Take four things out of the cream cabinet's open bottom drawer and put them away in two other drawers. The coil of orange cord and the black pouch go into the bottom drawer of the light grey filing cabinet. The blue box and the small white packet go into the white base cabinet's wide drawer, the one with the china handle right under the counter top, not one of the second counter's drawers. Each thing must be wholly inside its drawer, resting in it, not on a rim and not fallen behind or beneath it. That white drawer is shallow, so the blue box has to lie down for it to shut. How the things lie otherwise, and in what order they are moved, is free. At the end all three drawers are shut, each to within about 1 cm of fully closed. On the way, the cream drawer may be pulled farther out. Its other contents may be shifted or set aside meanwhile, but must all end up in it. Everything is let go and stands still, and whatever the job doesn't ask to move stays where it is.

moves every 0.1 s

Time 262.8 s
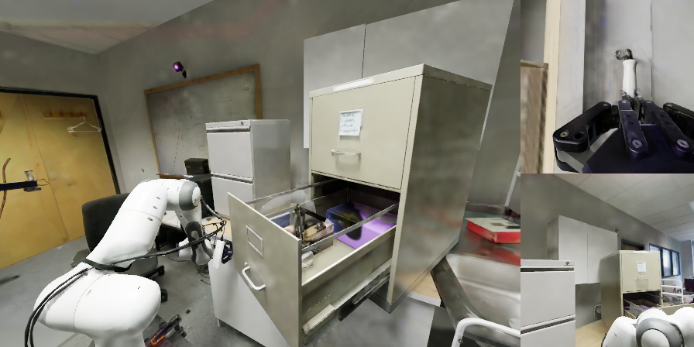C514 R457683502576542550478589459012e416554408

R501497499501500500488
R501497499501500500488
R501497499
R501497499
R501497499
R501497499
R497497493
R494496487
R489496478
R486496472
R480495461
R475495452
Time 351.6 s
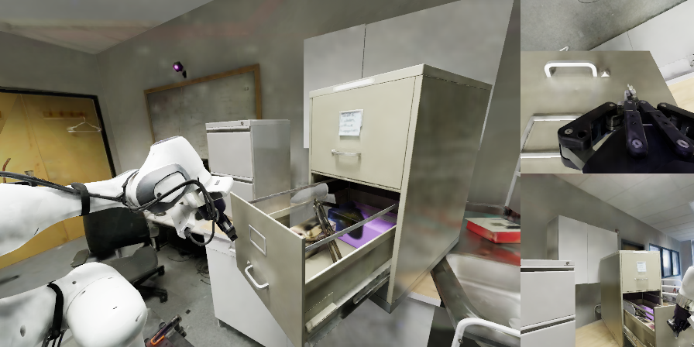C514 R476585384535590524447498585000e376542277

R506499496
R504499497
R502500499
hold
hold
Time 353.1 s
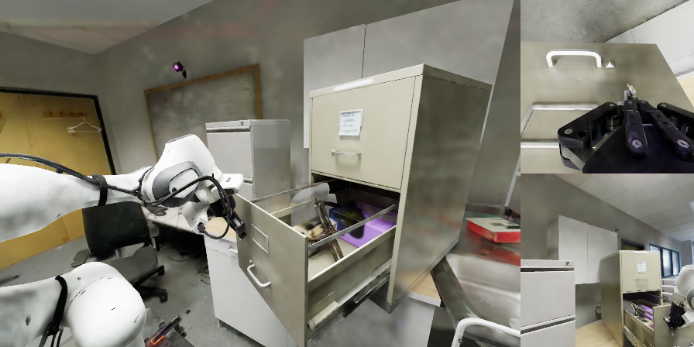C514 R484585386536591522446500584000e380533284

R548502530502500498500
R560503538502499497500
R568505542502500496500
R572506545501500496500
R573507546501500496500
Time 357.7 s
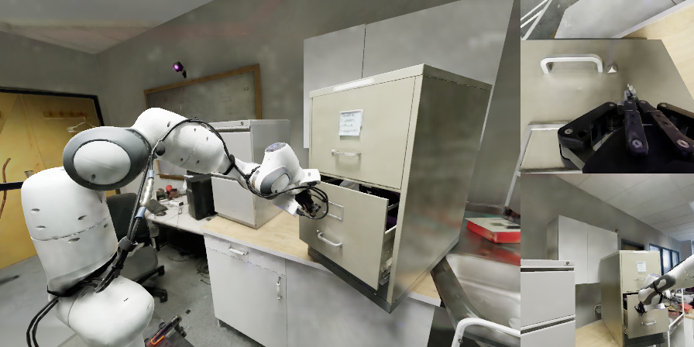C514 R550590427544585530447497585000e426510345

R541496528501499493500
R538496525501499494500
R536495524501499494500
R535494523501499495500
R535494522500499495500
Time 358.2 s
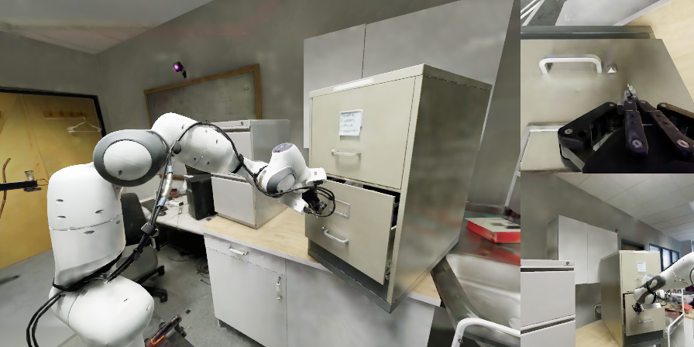C514 R556591431545584530447498585000e430512353

R534494522500498495500
R534494522500498496500
R534494522501498496500
R533494521501498496500
R532495521501499496500
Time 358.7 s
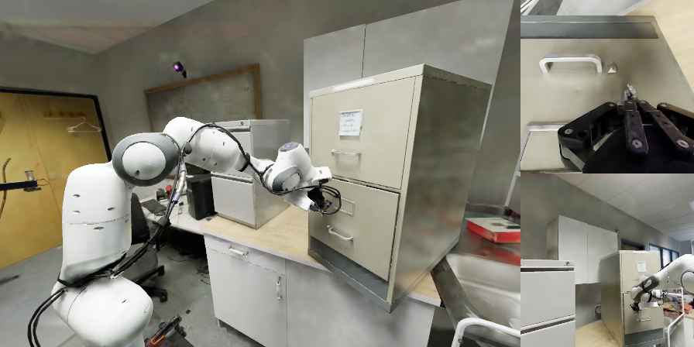C514 R563591435546584530447498585000e433515359

R527495518500499496500
R523495515500498496500
R513495509501498496500
R504495503501498497500
R488494494501498497500
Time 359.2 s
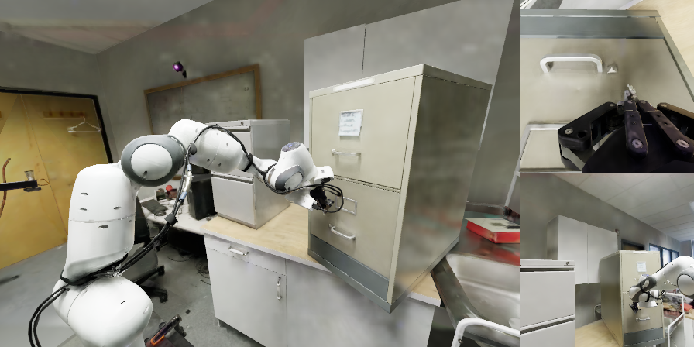C514 R565591437546584530447499585000e434516360

R473494484501498497500
R458490475502498497540
R446486469503499498540
R441480467504499499540
R439477467505498500540
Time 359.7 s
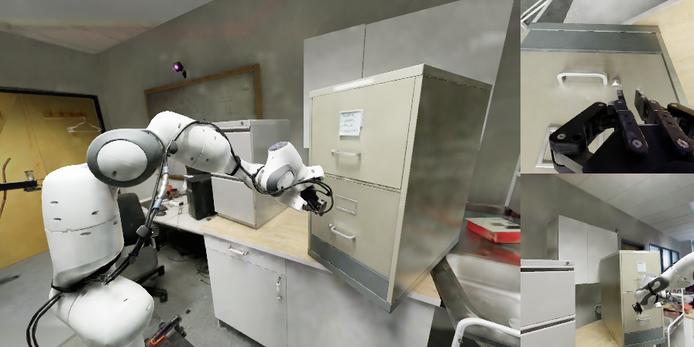C514 R556589429549583527448503585021e429512351

R444478472505498500540
R449481476505498501540
R458486483504498501540
R467490487503498501540
R479495491502498501533
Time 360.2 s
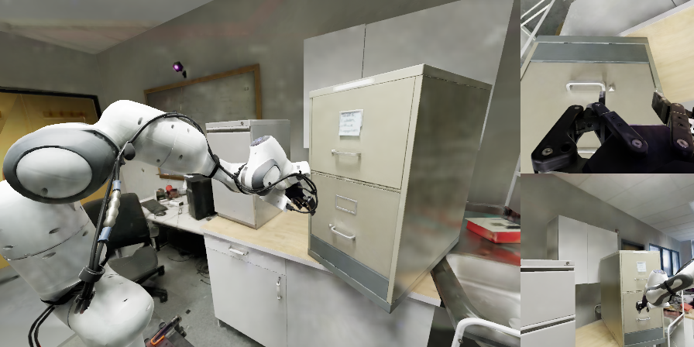C514 R542582421549582530447500585068e420508331

R486498494501499501525
R492500497501499501516
R494500498500499500507
R495499499
R495499499
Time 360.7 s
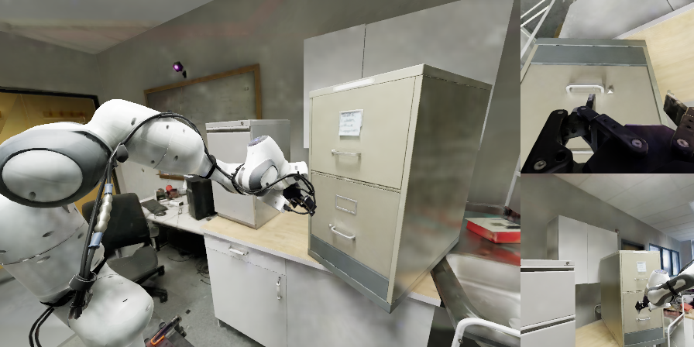C514 R540582420548582531446500584088e418508329

R496498499
R497498498
R498499498
hold
hold
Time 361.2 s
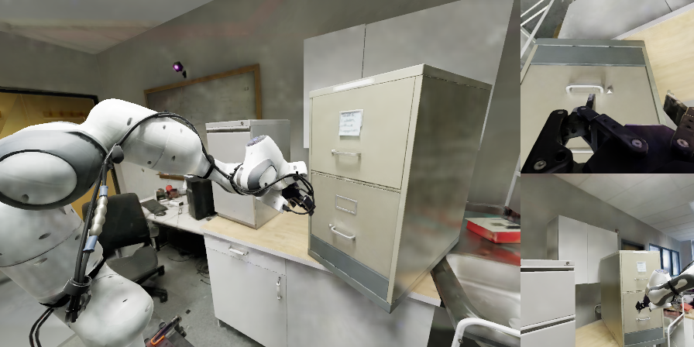C514 R539582419548582531446500584088e418508327

hold
hold
hold
hold
hold
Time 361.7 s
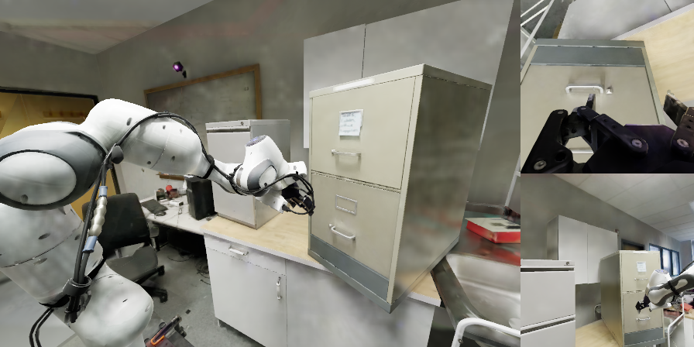C514 R538582419548582531446500584088e418508327

hold
hold
hold
hold
hold
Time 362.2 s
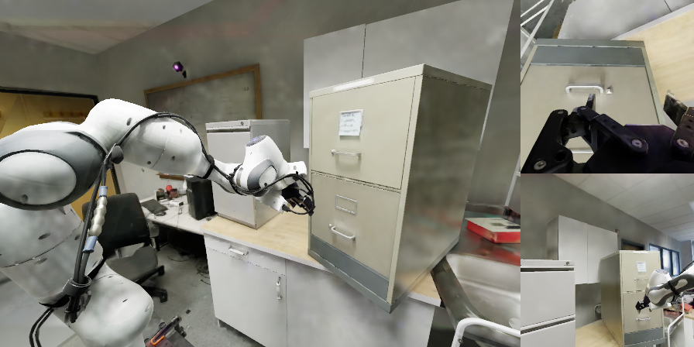C514 R538582419548582531446500584088e418508327

hold
hold
hold
hold
hold
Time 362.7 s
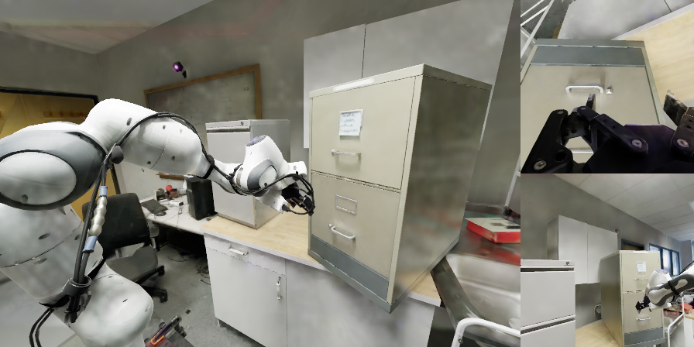C514 R538582419548582531446500584088e418508327

done
